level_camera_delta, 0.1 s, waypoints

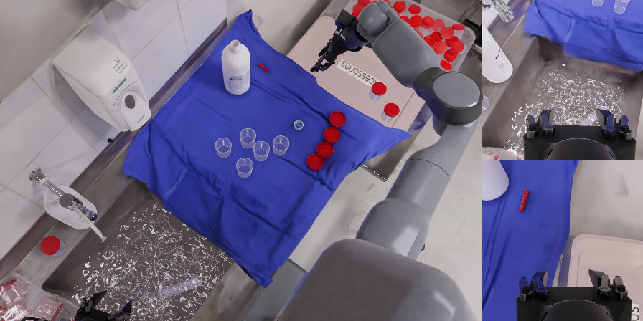R 248 1174 782, -36 91 18, 46 1 89, 67. L -292 1035 38, 15 85 51, 96 0 -29, 68. Camera 1498, 0 94 35, 100 0 0

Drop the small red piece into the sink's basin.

R353482492504480507501 L499500500500501500501
